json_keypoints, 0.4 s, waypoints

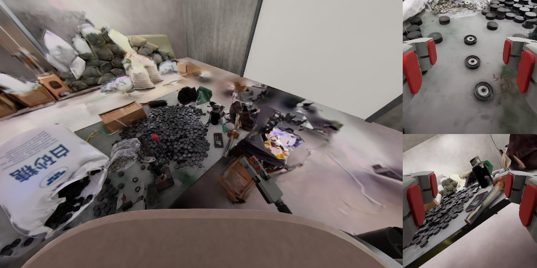R 456 -307 132, 92 39 10, 38 -76 -53, 106. L 274 435 61, 74 44 -50, 50 -86 -2, 106. Base. Camera 76 1 823, 66 1 -75, 0 -100 -1
{"right": {"points": [346.1, -354.1, 120.1, 432.1, -259.5, 165.0, 479.9, -355.2, 98.4]}, "left": {"points": [184.5, 382.4, 121.1, 305.2, 381.0, 59.5, 241.9, 489.9, 62.0]}, "base": [0.0, 0.0, 0.000]}

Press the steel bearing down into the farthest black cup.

{"left": {"points": [134.0, 343.1, 142.0, 256.0, 337.3, 83.2, 198.2, 449.1, 87.1]}, "base": [-0.1, -0.1, 0.000]}
